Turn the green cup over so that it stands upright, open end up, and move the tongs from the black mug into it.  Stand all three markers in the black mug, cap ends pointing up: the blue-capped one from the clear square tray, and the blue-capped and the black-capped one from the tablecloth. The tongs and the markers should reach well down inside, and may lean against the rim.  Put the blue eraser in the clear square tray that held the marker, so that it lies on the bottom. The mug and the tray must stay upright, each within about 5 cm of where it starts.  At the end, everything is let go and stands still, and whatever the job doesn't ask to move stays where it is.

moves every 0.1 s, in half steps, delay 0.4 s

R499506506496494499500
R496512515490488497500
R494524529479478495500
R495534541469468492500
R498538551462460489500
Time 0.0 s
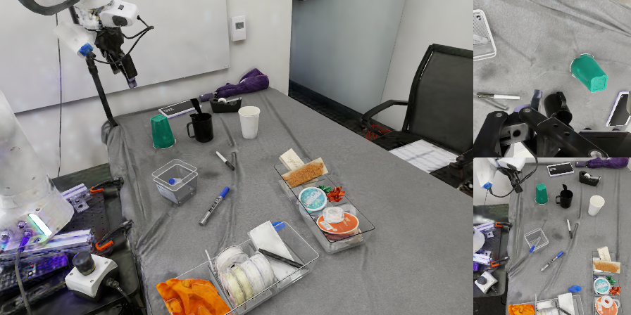C534 R419566449496595530433475570084e329487354

R503540558460458489500
R506540562461456491500
R508540563461456491500
R508538563461456493500
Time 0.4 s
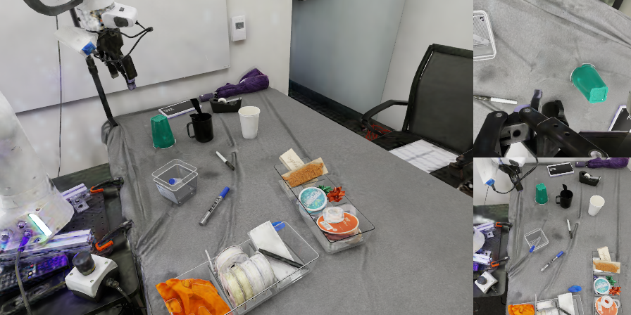C534 R415572453497599517423487562084e335482359

R506538564459456493500
R504538564459456493500
R500538563459458493500
R500536561457458493500
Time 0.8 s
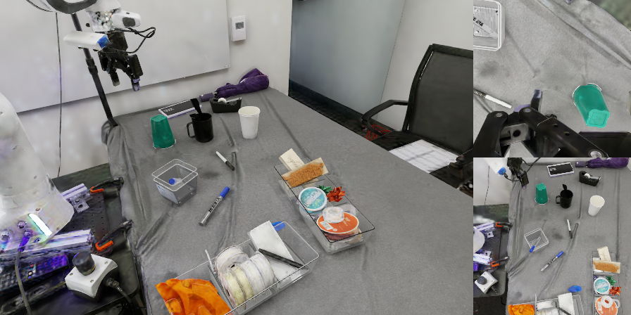C534 R414578460502600497411503546084e344476371

R500536561457460493500
R500534563457462493500
R498534565459464491500
R498536565459464491500
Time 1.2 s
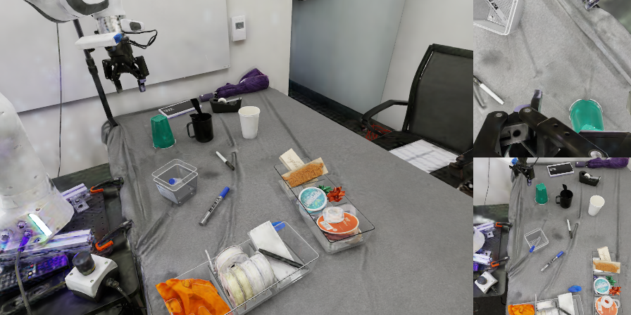C534 R413584467508598481404513526084e353473383

R498536565459464491500
R499536567459464491500
R499536569460464489500
R499536569460464489500
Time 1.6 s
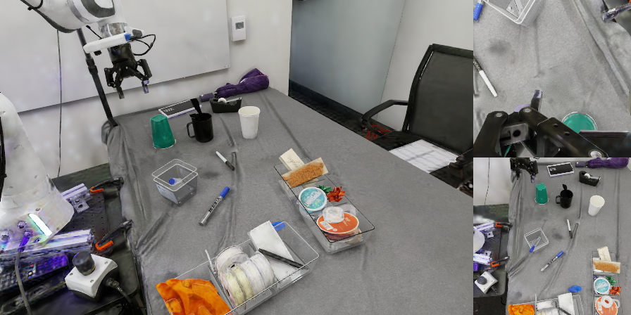C534 R412590474519592465402521502084e364473397

R499538569460466489500
R499538569460466489500
R499538569460466489500
R499538571460464489500
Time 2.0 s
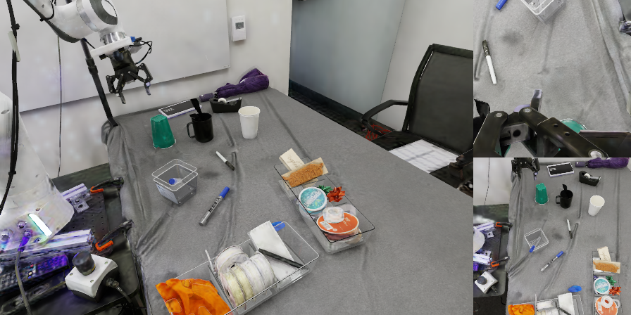C534 R411596481532583453405523477084e373477412

R497536571458462489500
R497536571458462489500
R497534571459462491500
R499534569459462491500
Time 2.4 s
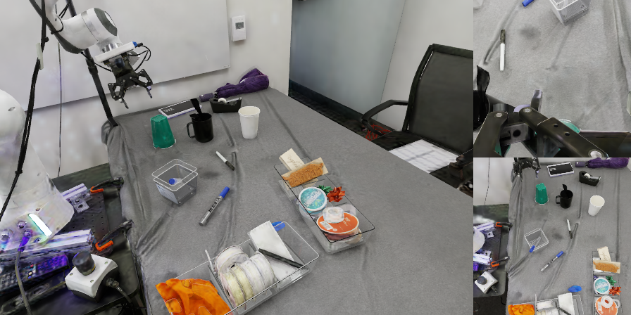C534 R410602489546571446413522455084e379486427

R503532566461466491500
R505522552469474492500
R500500500500500500500
R500500500500500500500
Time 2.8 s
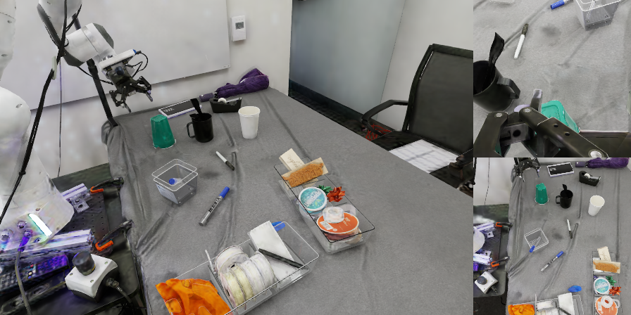C534 R408608497561557445426516435084e380495440

hold
hold
hold
hold
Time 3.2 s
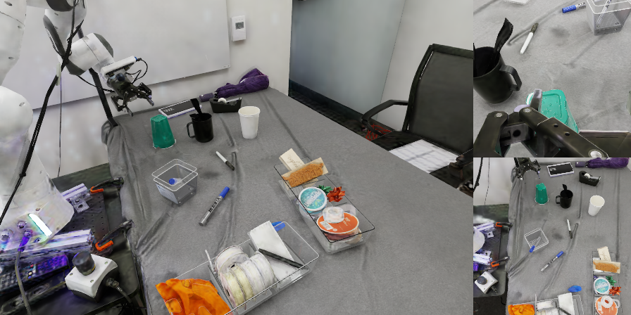C534 R408612497563553444429512431084e381500444

hold
R507496493
R516494484
R536488465502506500500
R556484448502512502500
R567482453506526503500
R568482463509538507500
R559482476511548509500
R553482491511552509500
R547478504511556509500
R542476511509556507500
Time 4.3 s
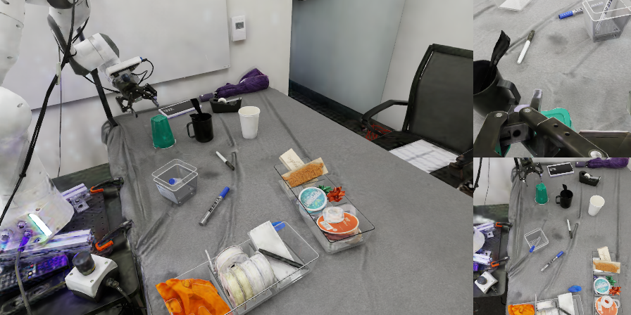C534 R417611492558554439423513437084e383499443

R533476522507558507500
R528480531507558507500
R518488542507560509500
R512492549505560509500
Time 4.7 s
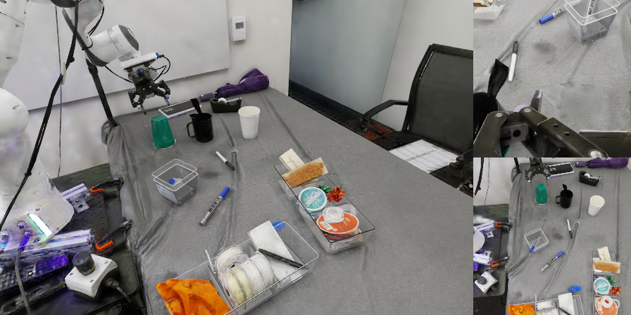C534 R426607491538560430409513462084e389500442

R501504556505560509500
R492514562505560509500
R484526561505560509500
R479534559505560509500
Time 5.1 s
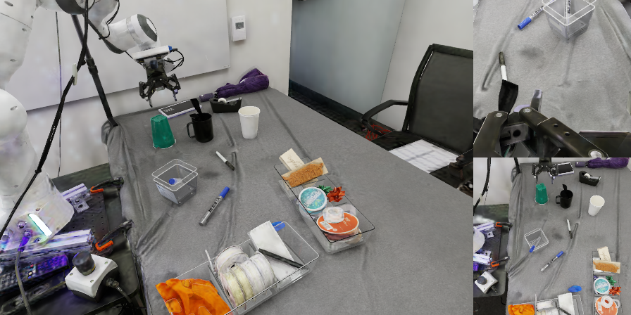C534 R430604495516564425401511488084e394506445

R477538555505558509500
R478538549505556507500
R485528538503544508500
R486520532503538506500
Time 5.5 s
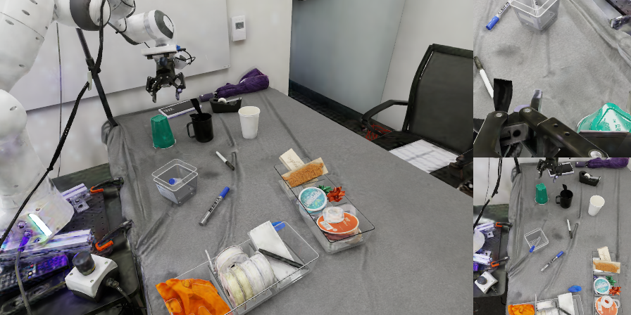C534 R428606501497567426401507511084e398515449

R487516528503534506500
R487512524503530506500
R488510520501528506500
R490508517501524504500
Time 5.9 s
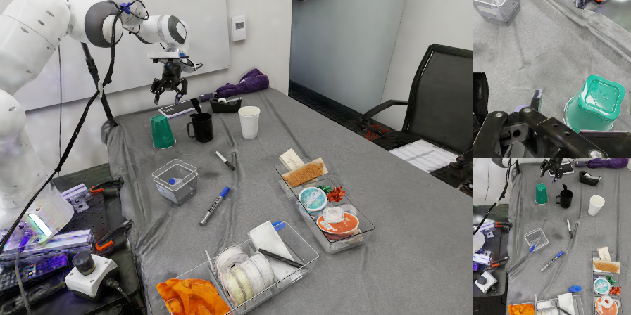C534 R426612506479569431406504533084e401524452

R490508515501524504500
R490510515501524504500
R490508515501522504500
R494506513502518504500
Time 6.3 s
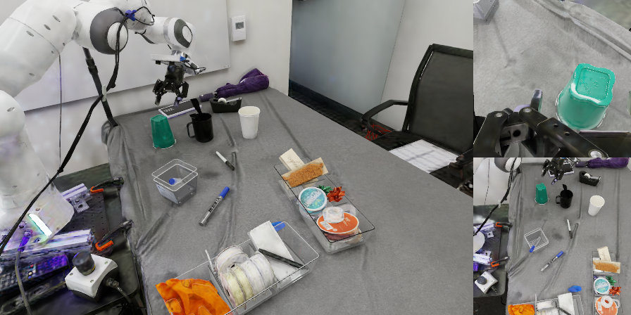C534 R424615509470570435410502543084e403528452

R497504510502512504500
R499500510502510502500
R497500508500508502500
R497500508500508502500
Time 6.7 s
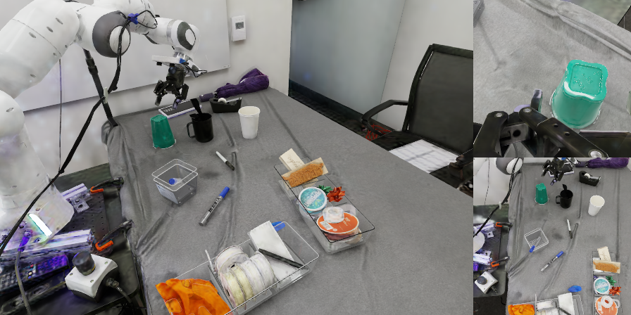C534 R423616510465569437413501550084e404530452

R499500508500506502500
R501500504
hold
hold
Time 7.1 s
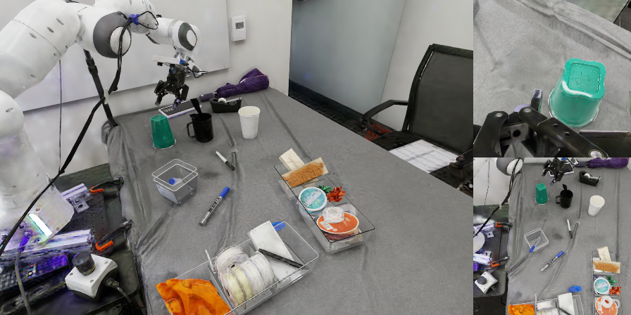C534 R423616511463570439415500552084e405530452

R498496496
R498496496
R498496498
hold
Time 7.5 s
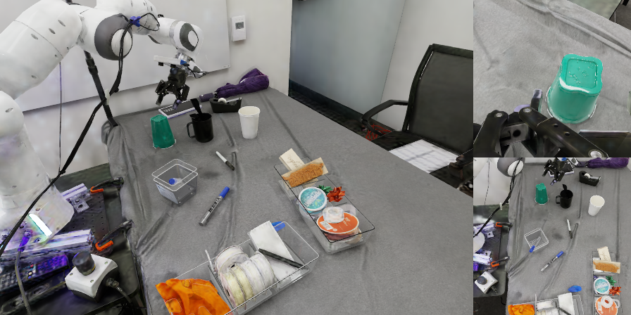C534 R423617512461570440416500554084e405531452

hold
hold
hold
R496506497500504500500
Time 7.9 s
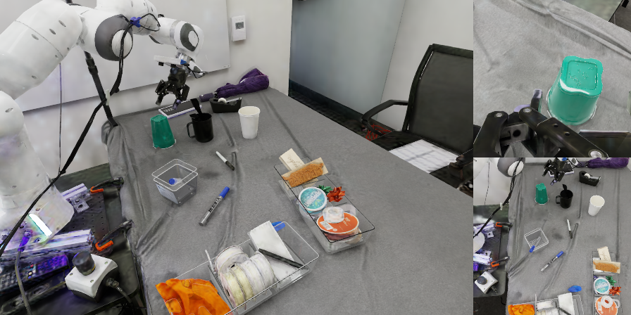C534 R423616511461569439416500554084e405532452

R493514495500510500500
R484532486500520500500
R481548476502528500500
R485544474502524500500
R483536464502516498500
R481524462502508498500
R477516463
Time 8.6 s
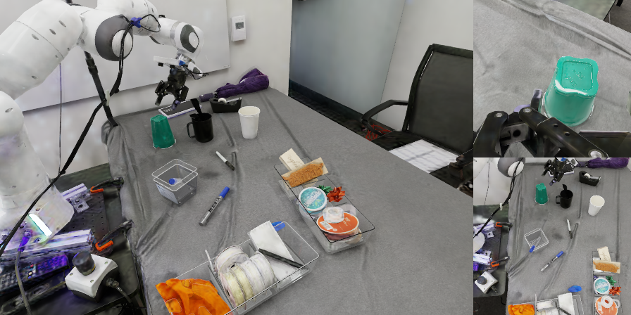C534 R421619512457569442420500560084e406531451

R477512465
R481508466
R486508468
R488508469
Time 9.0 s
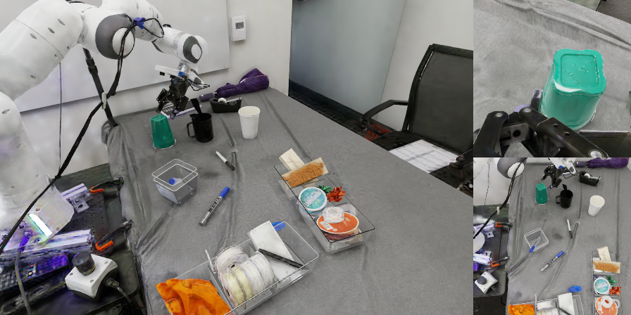C534 R419626509452569445424499565084e408529449

R490504473
R491504475
R491506475
R493504477
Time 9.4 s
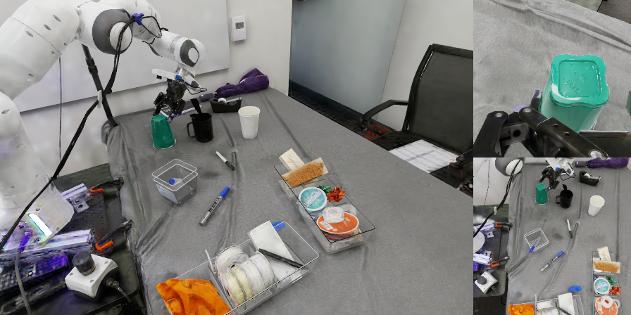C534 R416628507453569445424499565084e408526448

R493502479
R495498480
R498496482502502498460
R500494484502502498460
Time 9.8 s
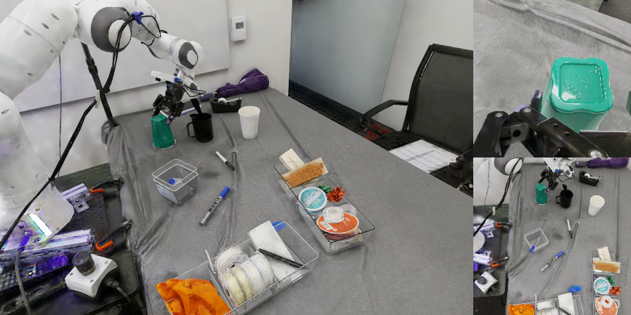C534 R415630505453569445424500565084e408525448

R500494484502502498460
R498496482502502498460
R493500481500500500460
R490504483498500500460
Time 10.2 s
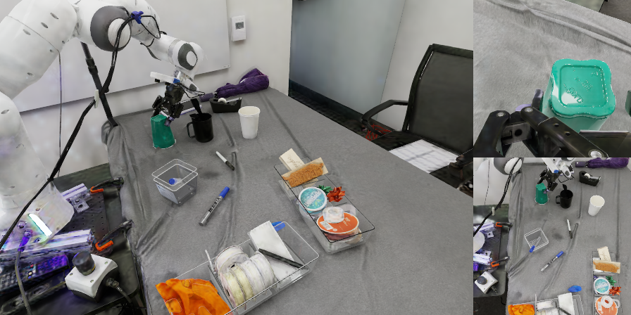C534 R415630505453569445424500565069e408524447

R488508487496500501460
R491508493
R496506499
R501502504
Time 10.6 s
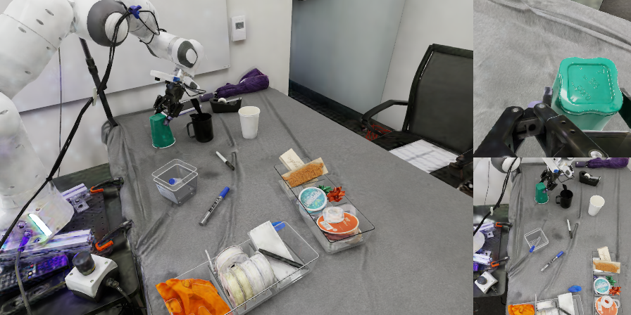C534 R416629504453570447425500566065e408521446

R503500506
R503500506
R503500506
R503500506
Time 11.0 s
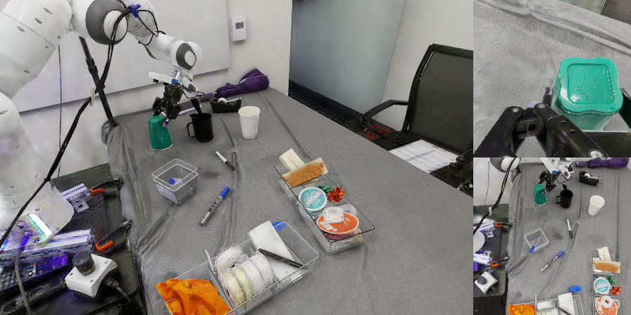C534 R414630502453569446425500566065e408520445

R503500506
R503500506
R503502506
R501502504
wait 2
R500504498
R502504498
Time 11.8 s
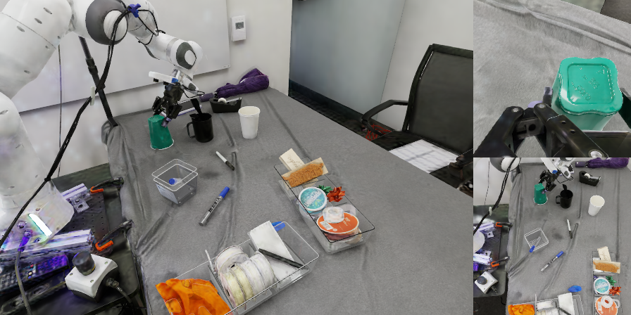C534 R415629503453570446425500566065e408520445

hold
hold
hold
R501488496502498502490
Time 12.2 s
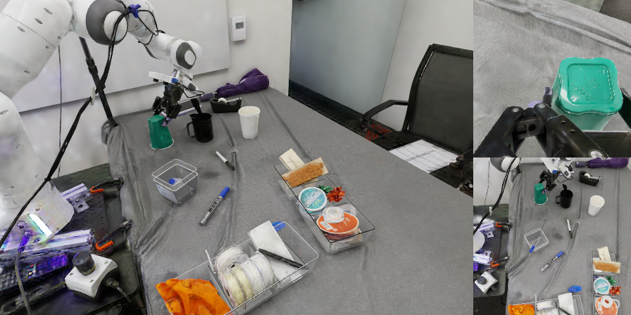C534 R415630503453570446425500566065e408521446

R501476494504496501490
R503466477517488504490
R505454461527478509490
R505448445540470511490
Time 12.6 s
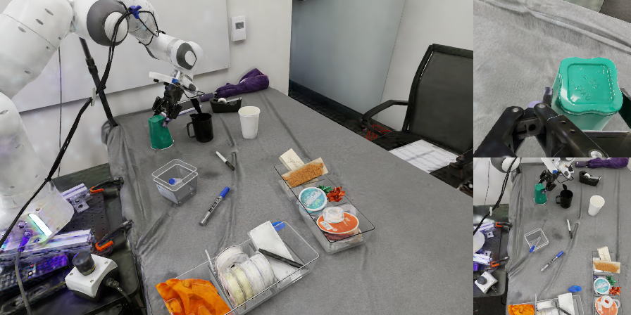C534 R415629503453570446425500566065e408519445

R503446431546466512490
R502448419548464512490
R499452411550464512490
R498458409550464510490
R496462410550462510490
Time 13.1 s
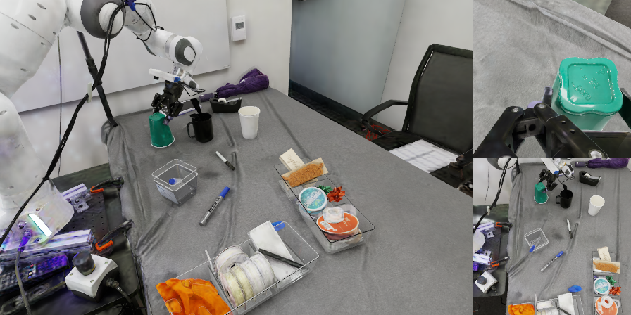C534 R417625501454575451419488557065e407513440

R499466411550462510490
R501468413550462510490
R505472415550462510490
R509476416549462508490
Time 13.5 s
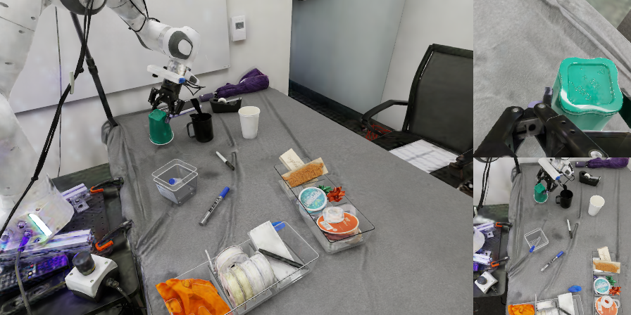C534 R420620493456581462413471539065e406499429

R514484420549462508490
R516488423549464508490
R521496427551464507490
R523502430551462505490
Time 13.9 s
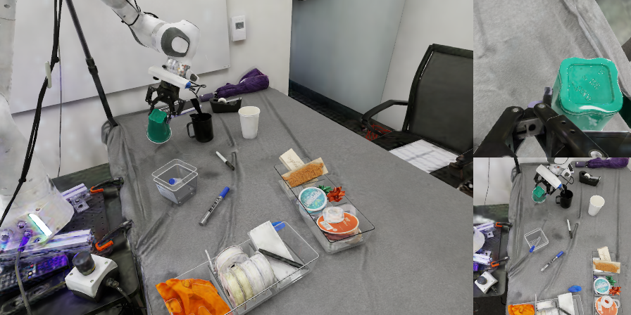C534 R423616484455586474411458516065e402490418

R528510436549462506490
R529514440549462506490
R530522448549462506490
R532526451549462506490
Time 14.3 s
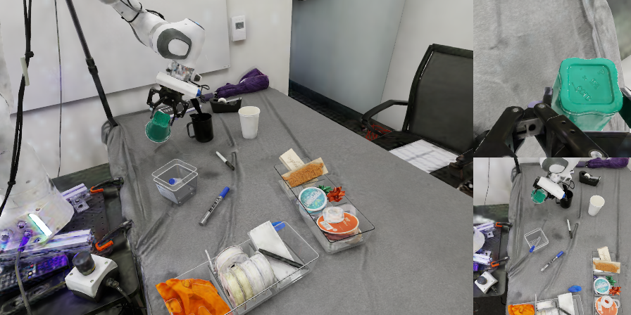C534 R429615475452587489414451488065e400485410

R533534457549464506490
R534540465549464508490
R535548471549464508490
R537552477551464507490
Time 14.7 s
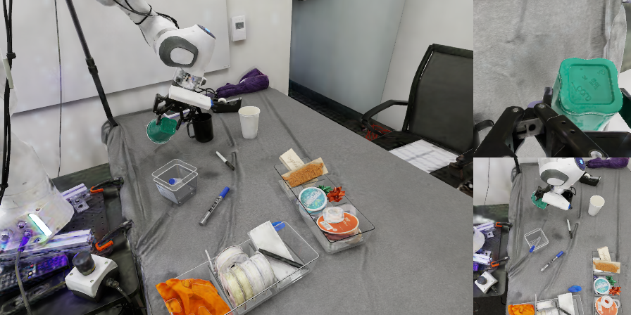C534 R435617469449586499419452466065e402484405

R542554484552464509490
R543554490552464509490
R542554495552462509490
R540552497552462511490
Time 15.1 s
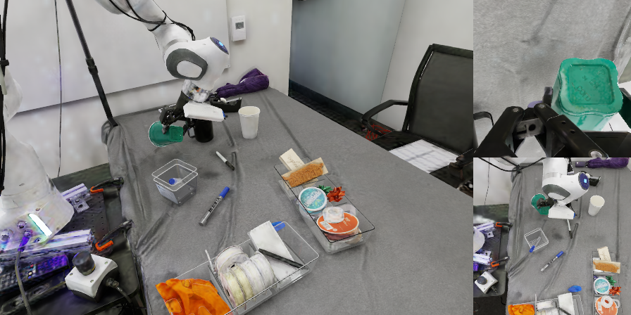C534 R440622464443582510429458443065e408487402

R538548499552462513490
R536546499550464512490
R526534501539472509490
R522530501533474508490
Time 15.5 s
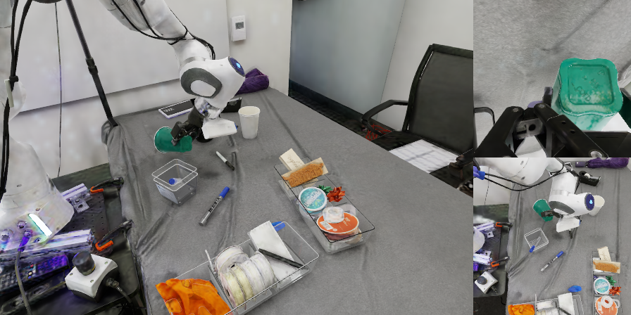C534 R447630462438576518442470424065e419495399

R518524502529476506490
R516518500527476503490
R514516498524478501490
R511514494522480501490
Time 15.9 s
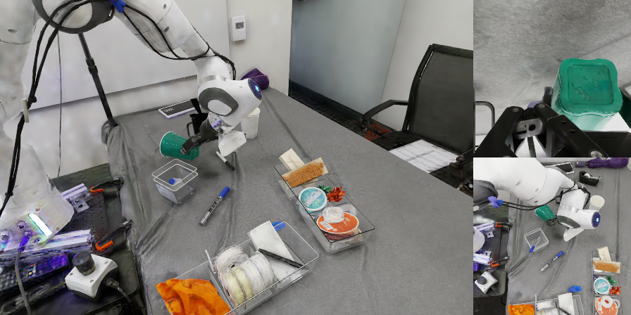C534 R452637461430567524454484413065e429506397

R509512493520482501490
R509512493518482502490
R509512493518482502490
R507510493516484500490
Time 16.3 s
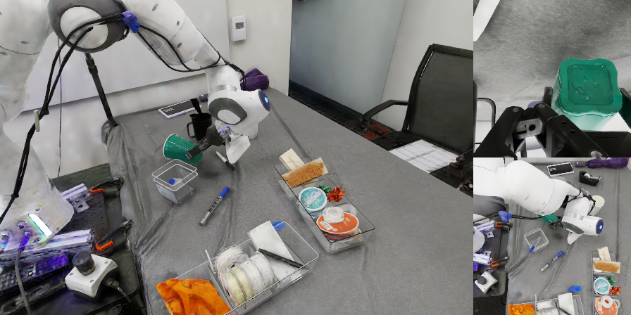C534 R454639462427564526460491409065e433512396

R503506496512486498490
R501500494510490499490e509514477
R499496494508490497490e505506477
R497494492508492497490
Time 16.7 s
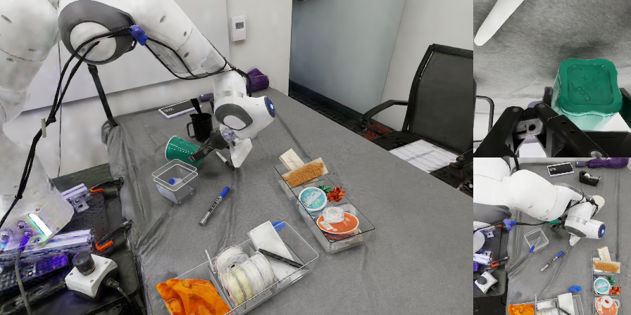C534 R456641462425561526464496407065e436516395

R497494492506492497490
R495496495504494498490
R495498495
R494500497
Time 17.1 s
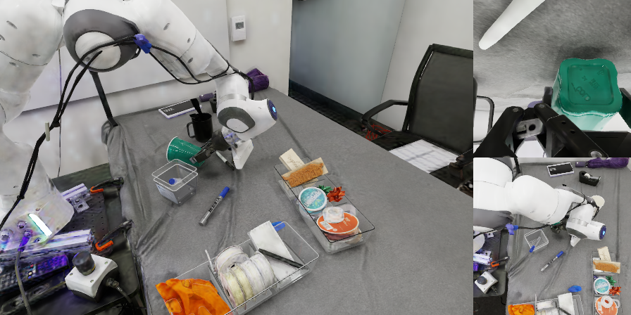C534 R457642462424560526466498406065e437518394

R494500499
R494500499
R494500499
R496500499
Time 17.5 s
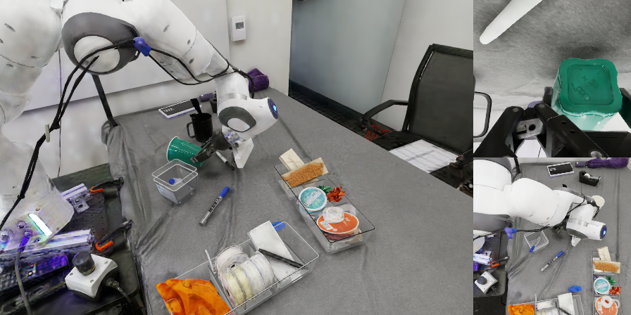C534 R457641461424560525468500405065e437518392

hold
hold
hold
hold
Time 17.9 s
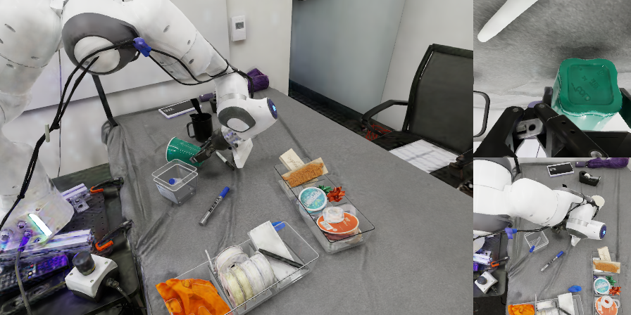C534 R456641461424560525469500405065e437518392

R502506500
R502514500
R502522500
R504528499
R504526499500500500517
R504524499500500500517e509520495
R506518499502500500517e509518495
R508514503502502500512
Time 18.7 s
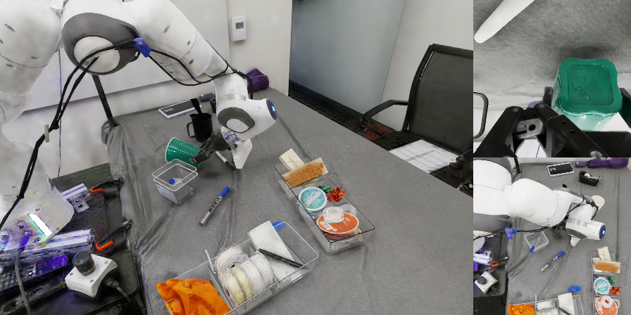C534 R456642461424560525469500405065e437519392

R509512505
R509510507
R507510507
R505508507
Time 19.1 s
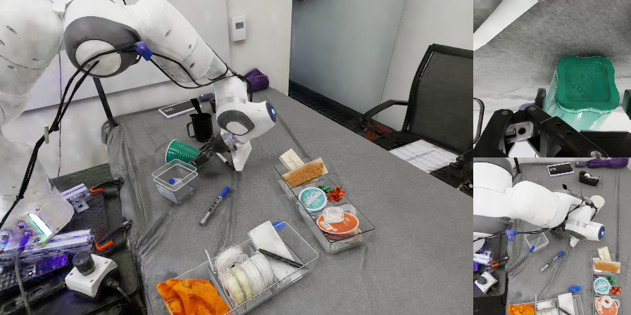C534 R455644460424560525469500405082e438520392

R505504505
R504502501
R504500499
hold
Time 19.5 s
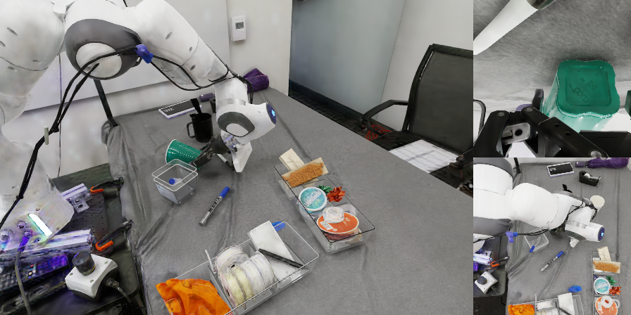C534 R456645461424560525468500405082e438520391

R506488497
R511476494
R519450491497500494500
R523424489495500491500
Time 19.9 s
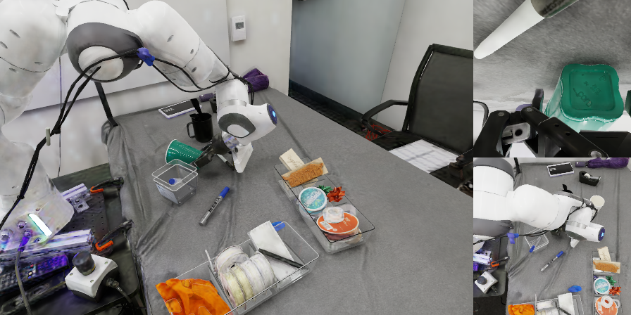C534 R456645461424560526468501405082e438521391

R509414491489502477500
R493412495481506466500
R471418498476508457493
R453426496473510451493
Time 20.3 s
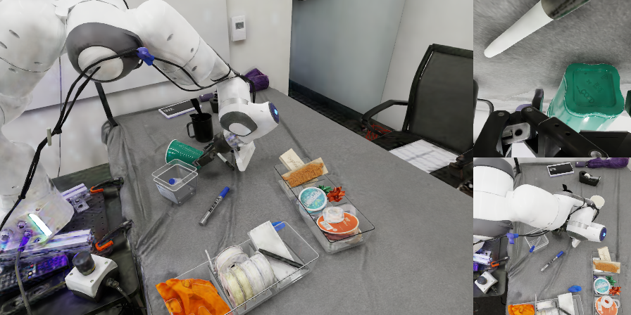C534 R461641462427562527467503406082e436517391

R445434493473512449491
R442440489473514447500
R442444487473514447494
R442446487475516447500
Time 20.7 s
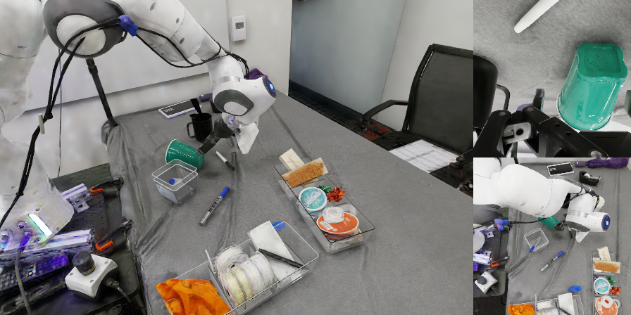C534 R463632465439575526466504406074e429506392

R442448489475516447493
R444450489475518445500
R444458489475518445494
R446462491477516445500
